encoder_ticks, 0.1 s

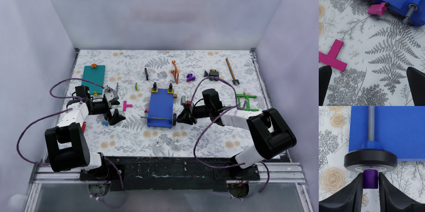R joints 25 86 33 13 -53 -33, 241 -55 66, 7 91 -41, 100 -9 -2, 17. L joints 13 78 43 -34 62 67, 274 230 99, 36 -82 -44, -91 -40 1, 88. Camera -194 36 937, 50 1 -86, 0 -100 -1
2338,3030,2422,2196,1445,1676,17,2193,2938,2533,1656,2750,2806,88

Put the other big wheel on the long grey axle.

2338,3030,2422,2196,1445,1676,0,2236,2870,2467,1820,2662,2594,88
